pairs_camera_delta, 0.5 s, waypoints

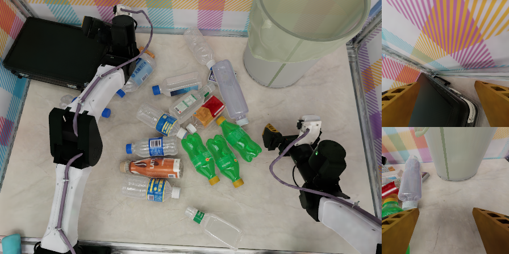R 275 -3 714, -16 -72 68, 99 -9 14, 93. L -287 -333 801, -59 -66 46, 65 -5 76, 93. Camera 753, 0 -30 -95

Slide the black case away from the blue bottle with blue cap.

R: position x=+0 y=+0 z=+0 | L: position x=-6 y=-2 z=+1 rotation rx=-0.2 ry=+0.1 rz=-0.3
